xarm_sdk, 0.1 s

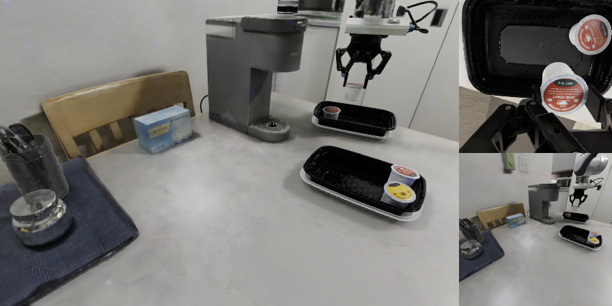R 599 -396 127, -1 -2 -100, 95 30 -2, 50. Camera 396 412 357, 55 -65 -53, -76 -65 0
arm.set_servo_cartesian([599.4, -395.9, 126.6, -179.0, 0.8, 107.3])
arm.set_gripper_position(481)

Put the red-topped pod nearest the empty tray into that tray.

arm.set_servo_cartesian([606.0, -395.6, 120.3, -180.2, -0.3, 108.3])
arm.set_gripper_position(93)
